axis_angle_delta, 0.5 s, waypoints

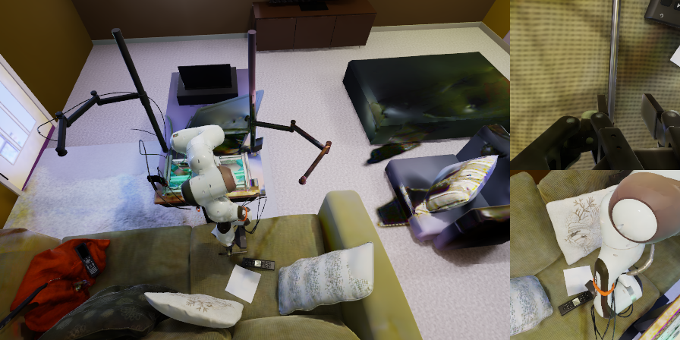R 344 95 80, -1 1 -100, 100 3 -1, 35. Camera 905 190 1648, -58 5 -81, 9 100 0

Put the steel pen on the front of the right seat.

position: -0.2 0.0 -8.0; rotation: -0.32 -0.51 0.80 0.7; gripper: 3.4
